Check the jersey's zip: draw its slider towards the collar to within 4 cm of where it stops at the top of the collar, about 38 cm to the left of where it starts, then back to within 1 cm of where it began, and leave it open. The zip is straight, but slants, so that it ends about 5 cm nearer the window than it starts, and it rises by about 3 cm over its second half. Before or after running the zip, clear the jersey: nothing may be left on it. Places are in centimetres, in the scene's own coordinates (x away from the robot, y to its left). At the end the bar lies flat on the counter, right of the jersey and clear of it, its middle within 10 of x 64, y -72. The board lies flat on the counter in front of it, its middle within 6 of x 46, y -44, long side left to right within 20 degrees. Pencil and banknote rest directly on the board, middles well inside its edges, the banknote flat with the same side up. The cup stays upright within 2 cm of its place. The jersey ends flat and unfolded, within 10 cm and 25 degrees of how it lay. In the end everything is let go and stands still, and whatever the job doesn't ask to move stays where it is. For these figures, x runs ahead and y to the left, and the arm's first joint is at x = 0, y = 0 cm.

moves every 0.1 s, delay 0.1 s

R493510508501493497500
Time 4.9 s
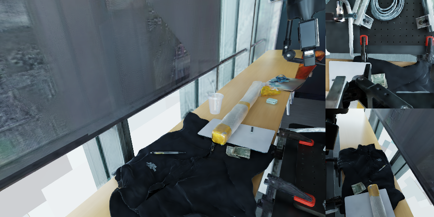C525 R592531370519597485442499419089e665425304

R486521515501486493500
R480530523502479490500
R474535528502476488500
R471537532502475488500
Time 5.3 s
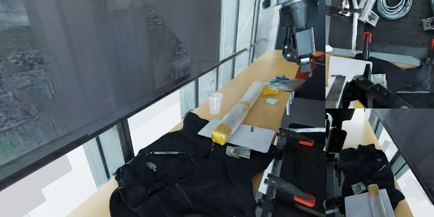C525 R590536372525596489452502412089e659424308

R470537533501475487500
R470536534501475487500
R470535534501474488500
R469535534502474488500
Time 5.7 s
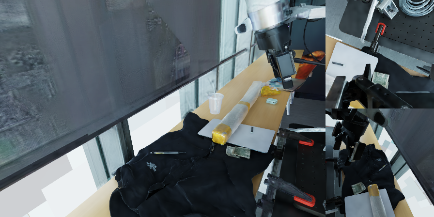C525 R584547380538593498475508403089e643424319

R469535534502474488500
R469535533502475488500
R469535533502475488500
R469535533502475488500
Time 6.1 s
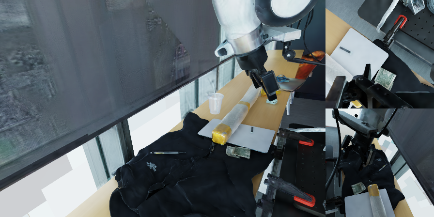C525 R577557388547587511501512401089e628428329

R469535533501475488500
R469535532501475489500
R468535533501475489500
R468535533502475489500
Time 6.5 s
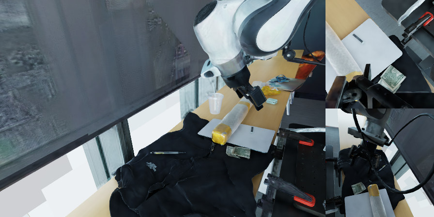C525 R570567396553581525527512404089e616435336

R468535532502475488500
R468535532502475488500
R468536532502475488500
R470534532502476489500
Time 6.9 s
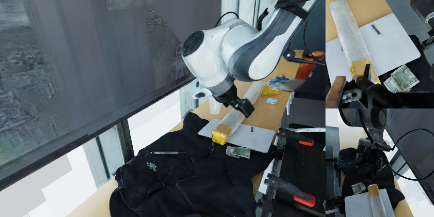C525 R563578403554574540550509414089e605444340

R473530530502478491500
R476525527501482492500
R482515520501487495500
R484511518501489496500
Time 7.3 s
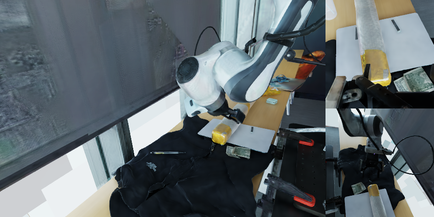C525 R557587409551569551567505426089e597452343

R485508516501490496500
R486507515501491496500
R488508514501492497500
R489508513501492497500
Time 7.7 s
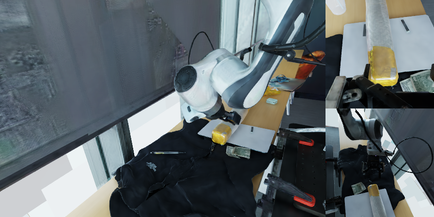C525 R554590412550567555573502432089e594455344

R489507513501493497500
R490507512501493497500
R489507512501493497500
R491505510501494498500
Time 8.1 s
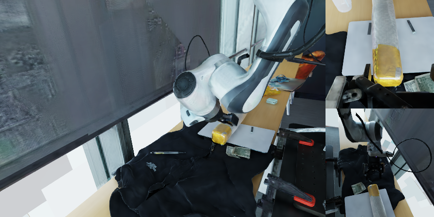C525 R552592414549565558576500435089e592458345

R492503509501495499500
R494500508501497500500
R494499507
R495498507
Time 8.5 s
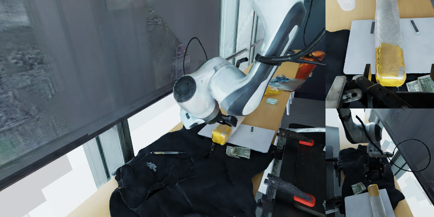C525 R551593415548565559578500437089e591459345

R495499506
R496499505
R497500503
R499501502
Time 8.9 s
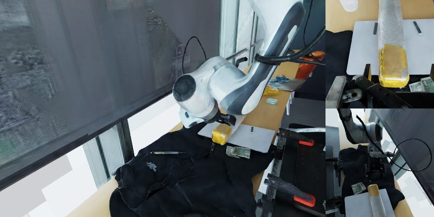C525 R550593416547564560579500438089e591459345

hold
hold
hold
hold
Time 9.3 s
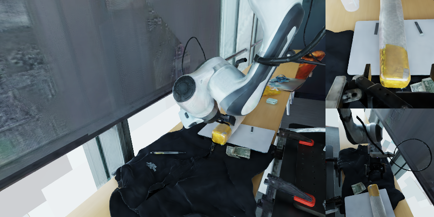C525 R550593417547564561579500439089e591460345

hold
R504513504
R508526509
R508525508
R508530510
R506530509
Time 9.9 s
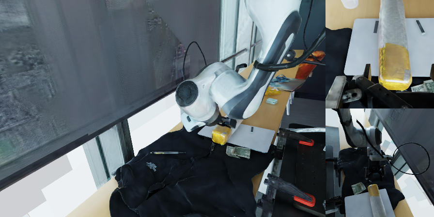C525 R552598418547564561580499440089e590462346

R505526508
R503525506501503502500
R502522504501503502500
R500519502501503502500
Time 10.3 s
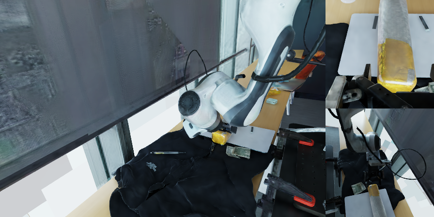C525 R554605420547564561580498440089e587467348

R500517502501502503500
R500515501501502503500
R500513501501502503500
R500512501501503503500
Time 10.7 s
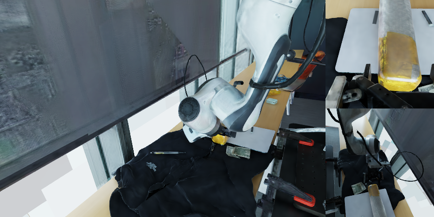C525 R554610421547564561580498440089e586471348

R500509501501503502500
R501509501501503502500
R501509501501503502500
R502507500501503502460
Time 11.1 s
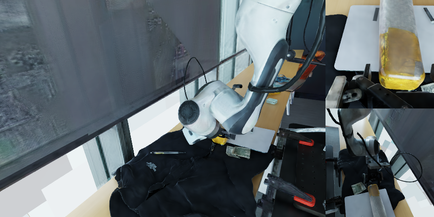C525 R553612421547564561580498440089e585473349

R502506500501503503460
R502504500501503503460
R501502500501503503460
R501502500501502502460
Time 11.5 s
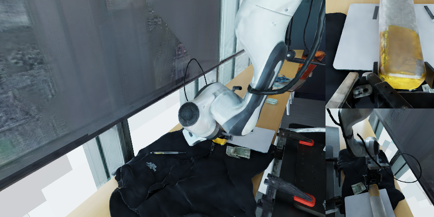C525 R553613421547564561580498440064e585474349

R502502500501502502460
R502503500501502502460
R502503500501502502460
R503503499500502502460
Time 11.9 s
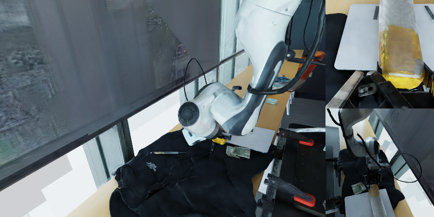C525 R553613421547564561580499440058e585474349

R503503499
R503503499
R503503498
R503502498
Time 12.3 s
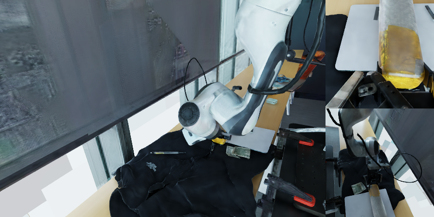C525 R553613421547564561580500440058e585474349

R503502498
R503502498
R503502498
R503502498
R503502498
R503502498
R503502498
R503502498
R503502498
R503502498
R503502498
R503502498
R503502498
R502495496500498500490
R500487495500494500490
R498483493500492500490
R496480491499489499490
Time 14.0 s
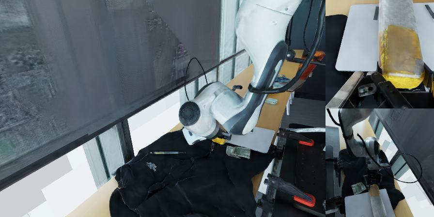C525 R553613421546564561580501439058e585473350

R495478492499488499490
R493476494499488498490
R499477507500490498490
R506477521500492498490
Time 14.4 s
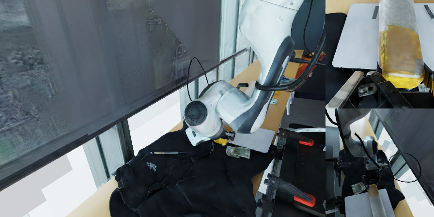C525 R555613419543565562582501443058e586471350

R513477534501494498490
R519477544501495498490
R515477536501496498490
R516477537501496497490
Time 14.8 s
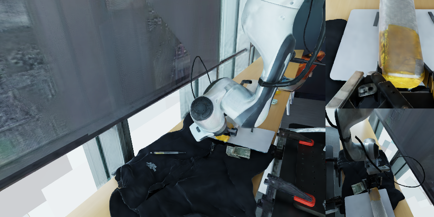C525 R559613426541566563583502444058e588470352

R516478537501497496490
R516477539501497496490
R517478544501498496490
R518479549502498496490
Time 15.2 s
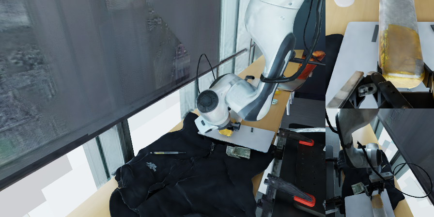C525 R565612435542567562582502443058e591470356

R516480550502498496490
R516483552502498496490
R516486553502499496490
R515487551502499496490
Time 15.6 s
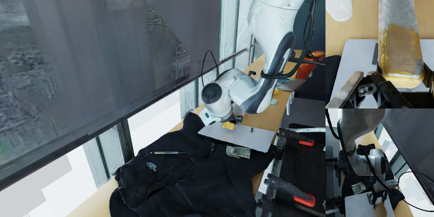C525 R572611447542567561581502441058e594471361

R516489552503499496490
R516490553503499496490
R514491550503499496490
R514491551503499496490
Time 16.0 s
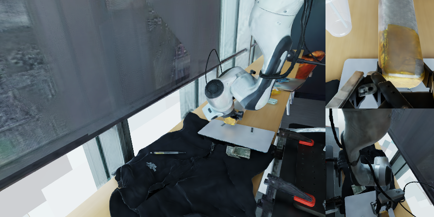C525 R578613458543567560580502440058e597475366

R515492553502499496490
R513492550502499496490
R513492551502499496490
R511492549502499496490
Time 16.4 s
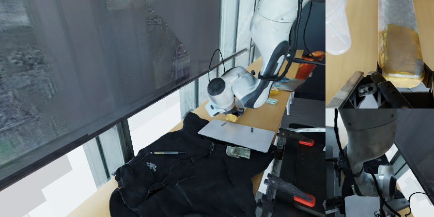C525 R584615470544567560579502439058e600480372

R509492545502499496490
R506491538502498496490
R503492533501498496490
R501492528501498496490
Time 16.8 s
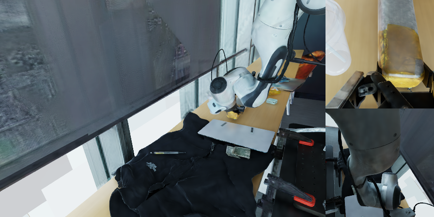C525 R589617479545567560579502439058e603485376

R499492525501498496490
R498492523501498496490
R496490519501498496490
R495490517501498496490
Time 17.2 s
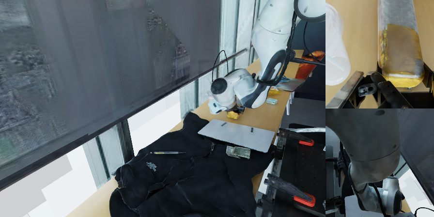C525 R591619483545566560579503438058e604488378

R495493515500498496490
R496495514500498496490
R496498513500497495490
R496498512500497495518
